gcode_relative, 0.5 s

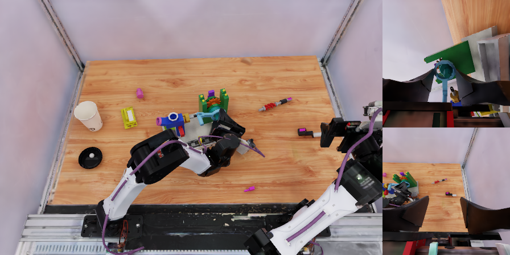R 203 -376 315, 98 0 -21, 0 -100 0, 85. L 378 -67 96, 96 -19 -19, -11 35 -93, 58. Camera -179 3 955, 51 4 -86, 1 -100 -4

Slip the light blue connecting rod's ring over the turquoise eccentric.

T1 G91 G1 X0.0 Y0.0 Z0.0 A0.0 B0.0 C0.0 S85.5
T2 G91 G1 X0.1 Y-0.3 Z0.0 A-0.1 B0.1 C0.1 S16.8
